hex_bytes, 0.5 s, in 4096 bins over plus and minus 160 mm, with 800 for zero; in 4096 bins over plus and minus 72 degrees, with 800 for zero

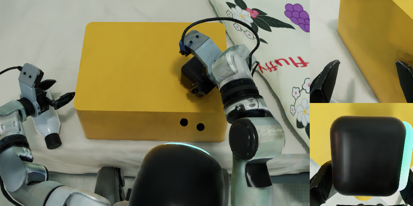R 98 662 356, -26 93 24, 72 2 70, 77. L -286 749 388, 59 43 68, 80 -18 -57, 77. Camera 1351, -3 91 41, 100 3 0

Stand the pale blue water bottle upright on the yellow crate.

82A7EE7448018007FF00080080080080080080000D
